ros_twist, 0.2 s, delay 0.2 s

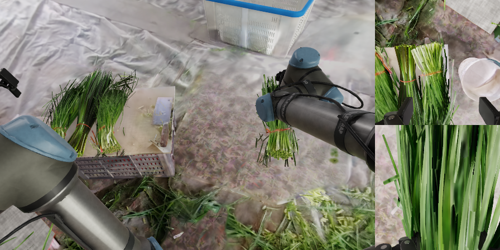R 559 -336 285, 10 0 -100, -32 -95 -3, 69. L 625 608 555, 0 1 -100, 16 99 1, 87. Camera 16 8 1046, 60 2 -80, -11 -99 -11

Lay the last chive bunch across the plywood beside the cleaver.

right_twist: {linear: {x: 0.062, y: 0.231, z: 0.109}, angular: {x: 0.03, y: -0.01, z: 0.11}}
right_gripper: {position: 0.029}
left_twist: {linear: {x: 0.000, y: 0.000, z: 0.000}, angular: {x: 0.00, y: 0.00, z: 0.00}}
left_gripper: {position: 0.088}
